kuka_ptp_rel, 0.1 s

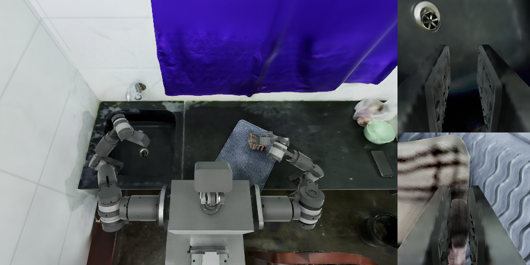R joints 145 -64 38 116 41 -113 -116, 416 -356 44, 42 -6 -91, -6 -100 4, 8. L joints -134 -64 124 -118 -60 125 -36, 377 373 83, 4 -8 -100, -40 -92 6, 16. Camera -122 36 1208, 46 1 -89, 0 -100 -1

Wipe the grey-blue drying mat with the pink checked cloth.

R: PTP_REL {A1 -0.30, A2 -1.34, A3 1.00, A4 -0.08, A5 0.08, A6 -1.94, A7 -0.10}
R: GRIP(0.0)
L: PTP_REL {A1 -0.63, A2 -0.16, A3 0.35, A4 0.01, A5 -0.39, A6 0.11, A7 0.69}
L: GRIP(0.0)
